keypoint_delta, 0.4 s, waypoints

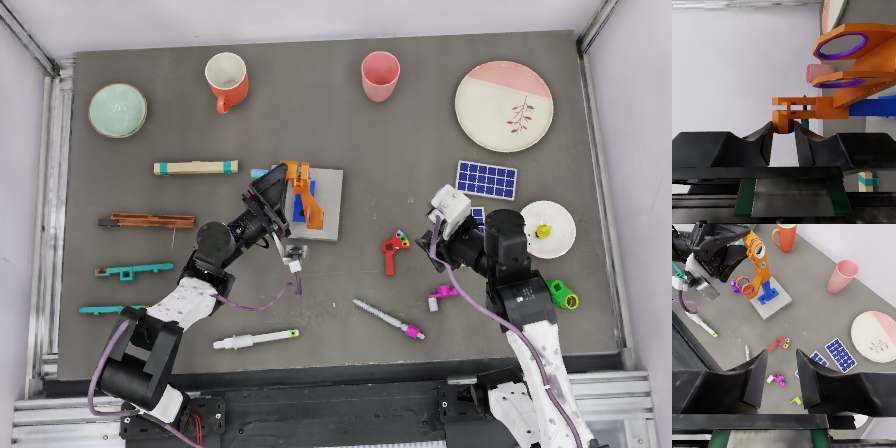R 156 1193 307, -64 50 59, 68 0 74, 43. L -97 1234 422, 76 -1 65, 1 100 1, 32. Camera 1441, 0 97 26, 100 0 0

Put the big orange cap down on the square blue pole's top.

R500500500497500497503500503 L500508500500466500500530500
